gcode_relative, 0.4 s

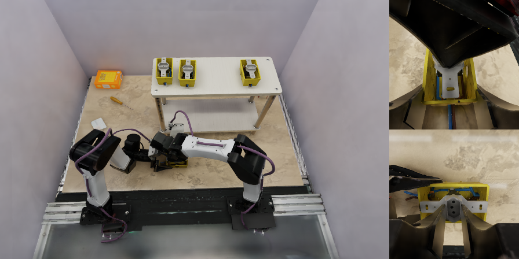R 223 3 73, 49 0 -87, -3 -100 -1, 22. L 220 35 31, -7 -98 -18, -100 7 1, 60. Camera -166 -26 983, 50 -6 -87, -7 -100 3

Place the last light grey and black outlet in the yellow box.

T1 G91 G1 X-0.1 Y0.4 Z0.4 A-0.3 B0.2 C0.1 S0.0
T2 G91 G1 X0.0 Y0.0 Z0.0 A0.0 B0.0 C0.0 S19.5
